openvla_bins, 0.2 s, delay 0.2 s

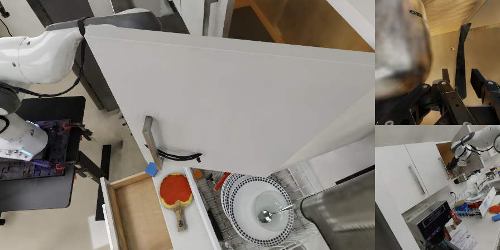R 158 -154 650, 84 -19 51, -34 -91 23, 34. Camera 1120, 0 -46 -89

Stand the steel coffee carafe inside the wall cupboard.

114 145 130 116 136 139 98
